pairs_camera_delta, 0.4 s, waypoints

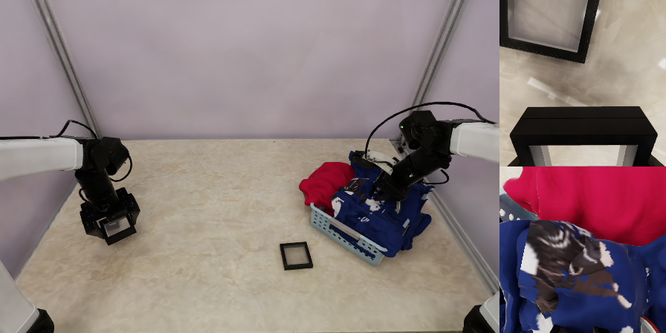R 312 70 740, -40 53 75, 55 -52 66, 16. L -329 151 732, 1 75 66, 83 -37 41, 69. Camera 648, 0 -77 -64

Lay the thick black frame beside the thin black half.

R: position x=+2 y=-68 z=-51 rotation rx=+5.2 ry=+1.3 rz=+3.7 grip=-16 | L: position x=+55 y=-2 z=-19 rotation rx=-2.3 ry=+5.4 rz=+5.5 grip=-11
